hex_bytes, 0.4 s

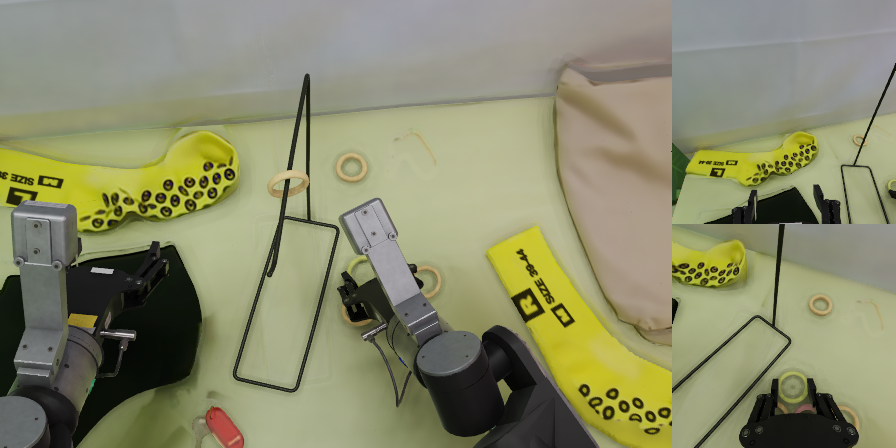R 35 962 299, -29 74 61, 90 -1 44, 35. L -218 819 276, 6 59 81, 100 1 -8, 70. Camera 983, 0 94 35, 100 0 0

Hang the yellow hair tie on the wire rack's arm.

98E72F56375EB1B6A4A98800800800800800800000
